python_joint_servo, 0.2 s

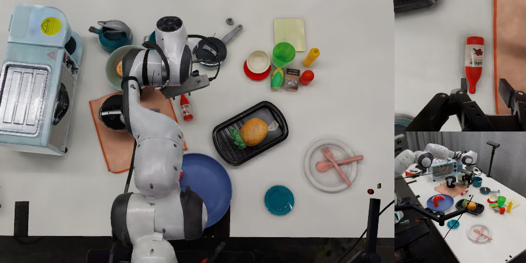R joints 3 56 -6 -57 1 98 -18, 708 -18 80, -26 -6 -96, -29 96 2, 50. Camera 302 -82 1384, 21 1 -98, 2 -100 0
arm.servo_j([0.051, 0.978, -0.102, -0.988, 0.024, 1.716, -0.323])
arm.gripper.move(0.050)

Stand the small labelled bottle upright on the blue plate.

arm.servo_j([0.050, 0.978, -0.107, -1.002, 0.025, 1.726, -0.309])
